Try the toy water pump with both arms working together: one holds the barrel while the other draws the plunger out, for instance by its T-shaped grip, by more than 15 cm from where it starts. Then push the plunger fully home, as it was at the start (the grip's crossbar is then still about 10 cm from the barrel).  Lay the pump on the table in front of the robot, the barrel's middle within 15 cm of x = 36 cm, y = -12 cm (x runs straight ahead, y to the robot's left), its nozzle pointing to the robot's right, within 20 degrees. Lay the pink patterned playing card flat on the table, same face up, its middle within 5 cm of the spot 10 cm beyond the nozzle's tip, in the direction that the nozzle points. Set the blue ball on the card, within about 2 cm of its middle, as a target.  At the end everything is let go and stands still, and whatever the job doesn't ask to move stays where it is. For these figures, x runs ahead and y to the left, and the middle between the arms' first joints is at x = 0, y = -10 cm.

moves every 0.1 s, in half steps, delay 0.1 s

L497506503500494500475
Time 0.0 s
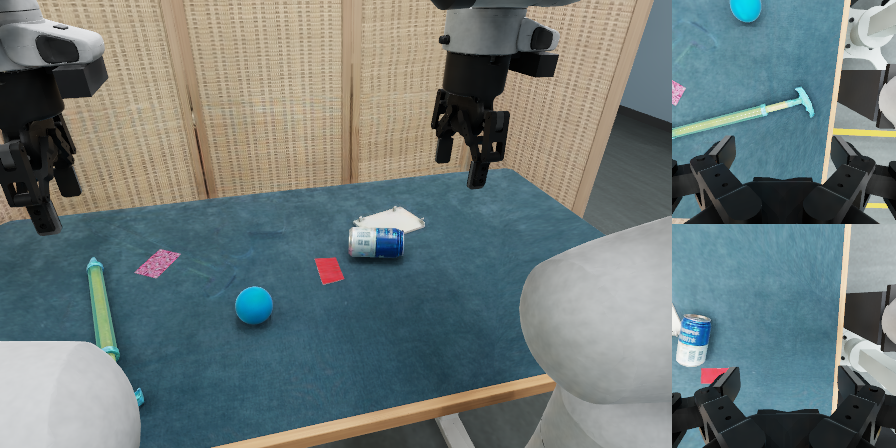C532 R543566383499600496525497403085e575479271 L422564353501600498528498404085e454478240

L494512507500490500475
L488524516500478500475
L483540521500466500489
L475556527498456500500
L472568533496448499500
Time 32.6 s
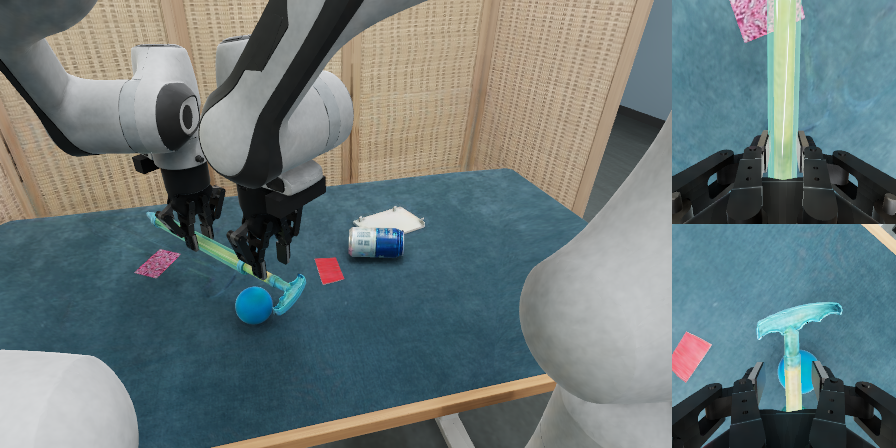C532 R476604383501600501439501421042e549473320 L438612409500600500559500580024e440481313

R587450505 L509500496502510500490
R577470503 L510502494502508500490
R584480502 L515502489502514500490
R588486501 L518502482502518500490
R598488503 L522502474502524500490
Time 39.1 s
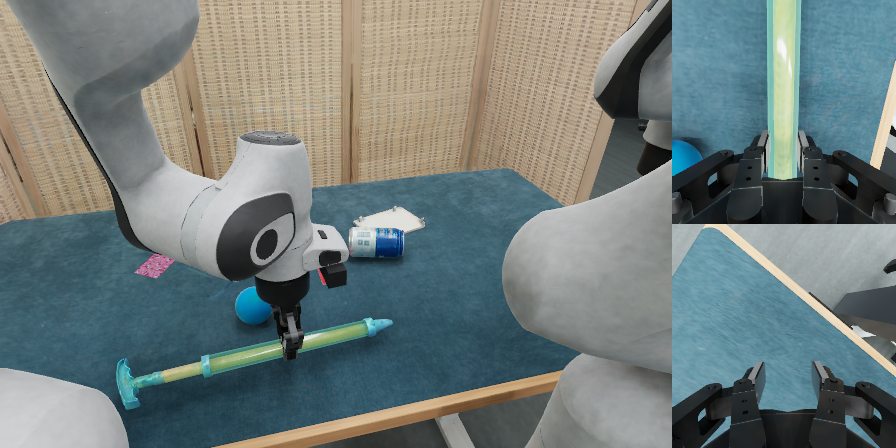C532 R618595383501600499440500420042e568471294 L482628360500600499532499405024e452475299

R496498501 L512530509
R496498501 L512532509
R496498501 L515528507
R496498501 L515524507
R496498499 L517520506
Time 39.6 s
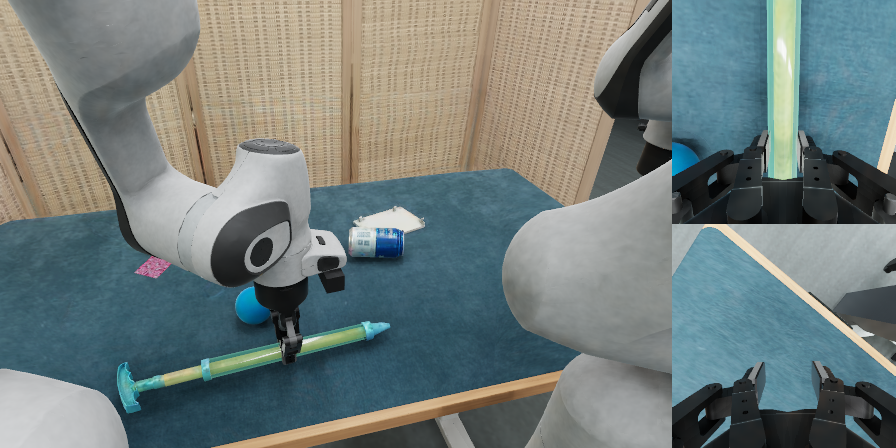C532 R618595383501600499440500420042e568471294 L482631361499600499532499405024e452476303

R496498499 L517516506
R496498499 L515514505502496498521
R496498499 L515514505502496498521
R496498499 L513514505500496498521
R496498499 L509512504500498498516
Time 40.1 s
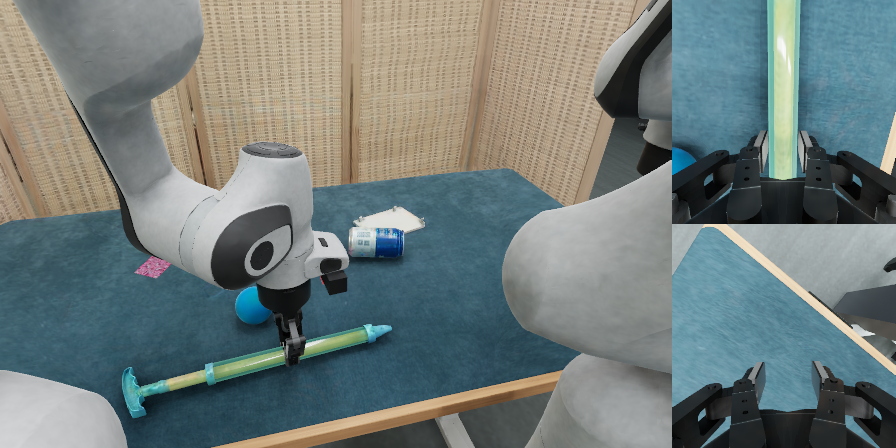C532 R618594384501600499440500420042e568471294 L483632361500600500533500405035e452477304

R496500499 L503508503
R496502499
R497502497
R497502497 L498496500
L498496500
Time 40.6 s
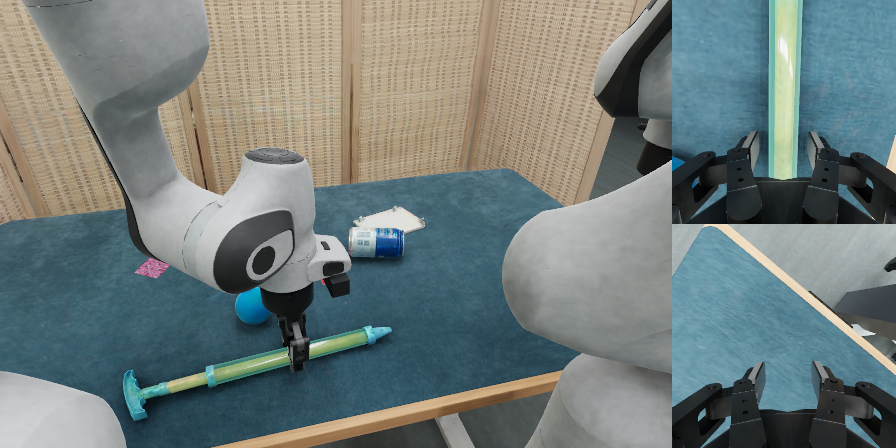C532 R617594384501600500440500420042e568471293 L484633362501600500533500406045e453478307

L498496500
L498496500
L498496500
L498496498
L498496498
L498496498
L498496498
L498496498
L498496498
L498496498
L498496498
L498496498
L499498496
L499500496
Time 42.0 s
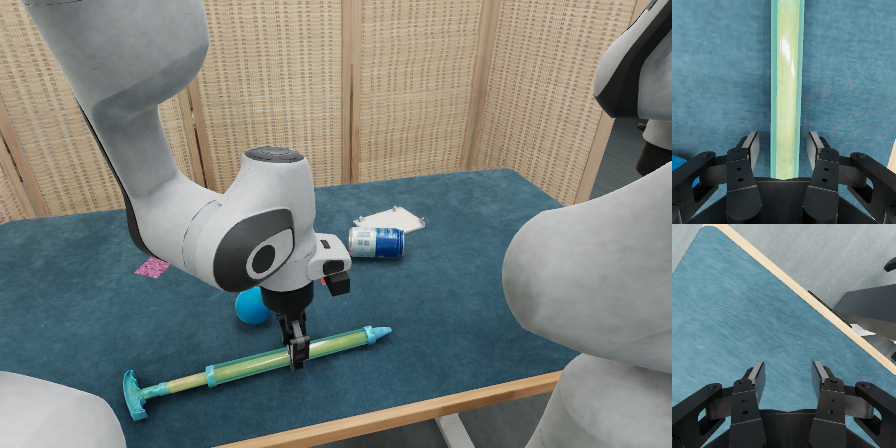C532 R617594383501600500440500420042e567471293 L484633362501600501533500406045e453478306

L499500496
hold
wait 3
L500486500
L500472500
L498438500
